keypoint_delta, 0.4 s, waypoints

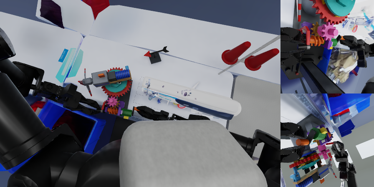R -10 750 66, -92 10 38, 7 -91 41, 19. L -223 723 59, 69 67 -29, -15 -26 -95, 15. Camera 863, 0 98 20, 100 0 0

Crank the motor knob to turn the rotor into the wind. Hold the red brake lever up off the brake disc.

R499490492500485507498514494 L500500500502504514498496486
